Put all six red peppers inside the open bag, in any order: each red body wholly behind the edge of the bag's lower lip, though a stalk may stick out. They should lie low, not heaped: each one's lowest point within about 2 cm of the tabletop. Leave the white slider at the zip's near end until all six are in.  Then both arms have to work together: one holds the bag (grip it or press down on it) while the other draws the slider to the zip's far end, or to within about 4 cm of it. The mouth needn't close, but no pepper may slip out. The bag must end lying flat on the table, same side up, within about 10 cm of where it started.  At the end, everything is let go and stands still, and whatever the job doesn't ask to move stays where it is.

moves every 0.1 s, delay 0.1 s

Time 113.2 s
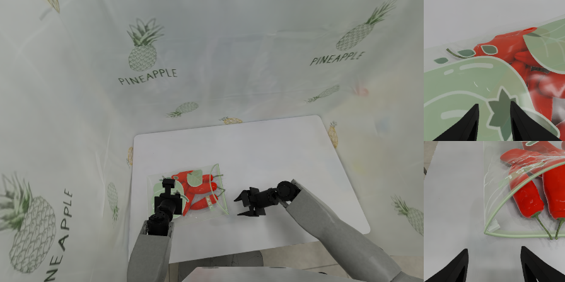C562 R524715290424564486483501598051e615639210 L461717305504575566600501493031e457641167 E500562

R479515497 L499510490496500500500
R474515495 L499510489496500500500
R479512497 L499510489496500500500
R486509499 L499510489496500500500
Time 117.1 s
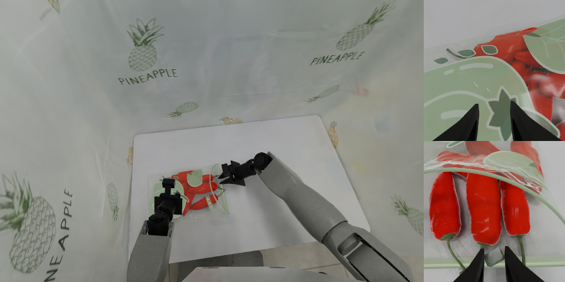C562 R508722319424564486482500598020e592644237 L461717305504575566600501493031e457641166 E500562

R495497530 L499510489496500500500
R496498526 L499510489496500500500
R497498520 L499510489496500500500
R498498516 L499510489496500500500
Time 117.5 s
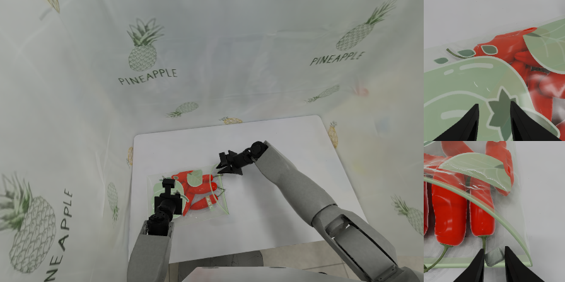C562 R506721331424564486482500598020e585642247 L461717305504575566600501493031e457641166 E500562

R499498508 L499510489496500500500
R500499503 L499510489496500500500
L499510489496500500500
L499510489496500500500
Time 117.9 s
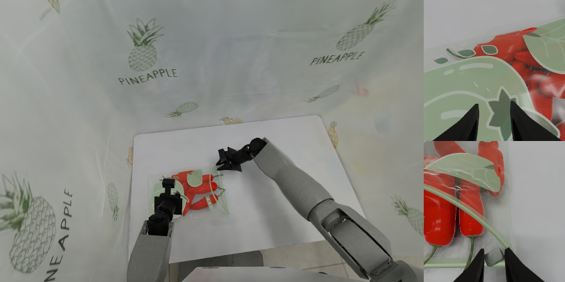C562 R505721335424564486482500598020e583641251 L461717305504575566600501493031e457641166 E500562

L499510489496500500500
L499510489496500500500
L499510489496500500500
L499510489496500500500
L499510489496500500500
L499510489496500500500
L499510489496500500500
L499510489496500500500
L499510489496500500500
R500499500500500500520 L499510489496500500500
R500499500500500500520 L499510489496500500500
R500499500500500500513 L499510489496500500500
L499510489496500500500
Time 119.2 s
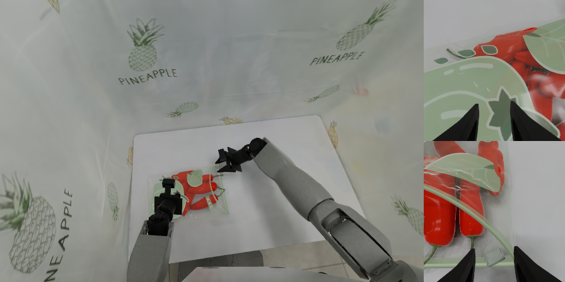C562 R505721335424564486482500598038e583641251 L461717305504575566600501493031e457641167 E500562

L499510489496500500500
L499510489496500500500
R505495501 L499506495496500500500
R511490502 L500501500496500500500
R520484503 L499493499497500500500
R526479505 L499485499
R530474506 L498473499502500500500
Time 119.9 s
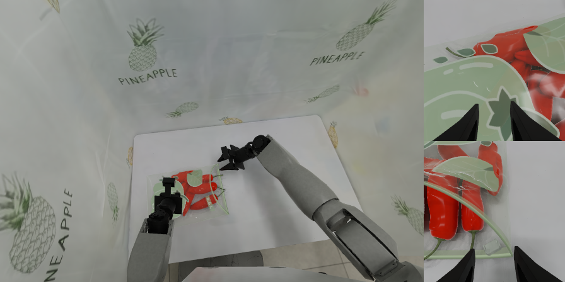C562 R509716336424564486482500598038e587641250 L461717305504578563600501493031e457641167 E500562

R531473503 L498461502506500499500
R528473502 L496455507510501499500
R526474503 L495456511512501499500
R519480501 L495464510511500499500
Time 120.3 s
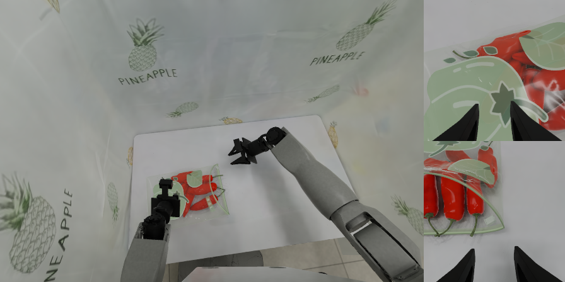C562 R520705339424564486482500598038e596639248 L460709302505576565600500492031e456639162 E500562

R514485501 L496471508509500500500
R507493499 L500478509507500500500
R502499498 L501482509505500500500
R500501497 L501483510504500500500
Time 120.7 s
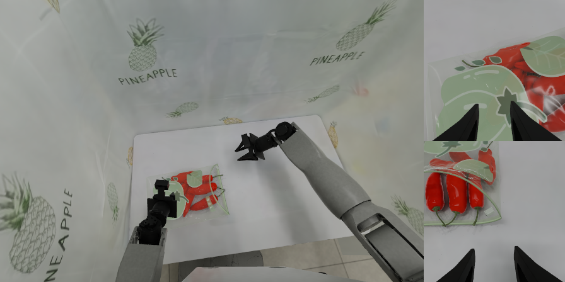C562 R526700340424564487482500598038e601638248 L458704302505572569600500492031e455637159 E500562

R499500497 L501483510504500499500
R499500498 L501483510505500499500
L501483510505500500500
L501488507
L501493504
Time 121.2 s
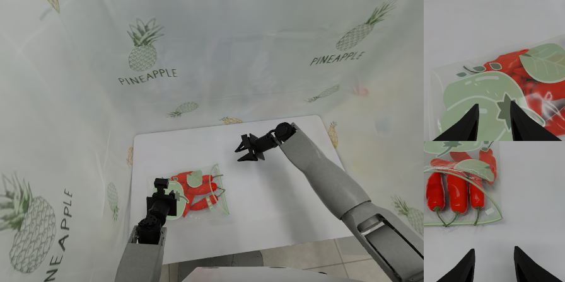C562 R526700339425564487482500598038e601638247 L458702303505570571600500492031e455637159 E500562

L500496503
L500497502
L500498501
hold
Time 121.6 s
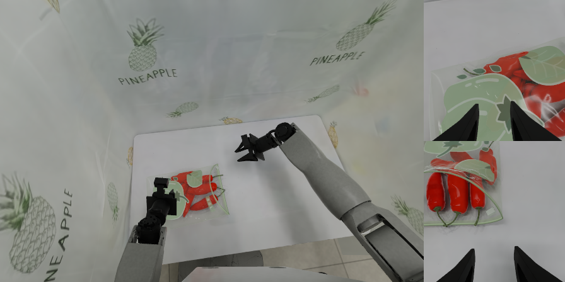C562 R526700339425564486482500598038e601638247 L459701304505569572600500492031e455637159 E500562

hold
hold
hold
hold
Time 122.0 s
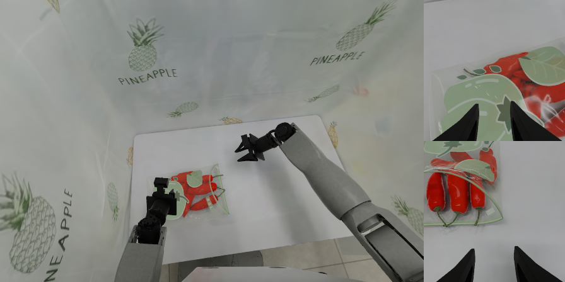C562 R526700339425564486482500598038e601638247 L459701304505569572600500492031e455637159 E500562

hold
hold
hold
hold
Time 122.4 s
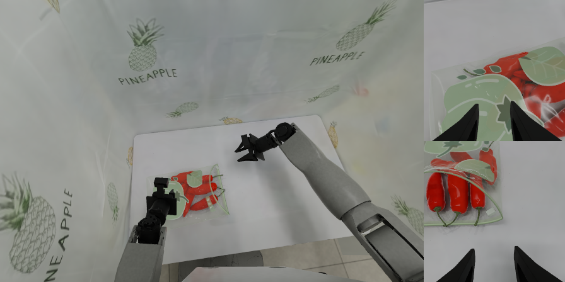C562 R526700339424564486482500598038e601638247 L459701304505569572600500492031e455637159 E500562

hold
hold
hold
hold
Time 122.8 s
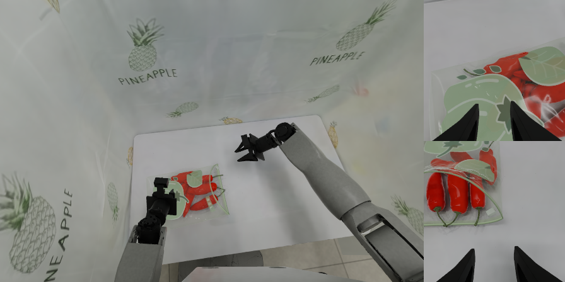C562 R526700339424564486482500598038e601638247 L459701304505569572600500492031e455637159 E500562

done
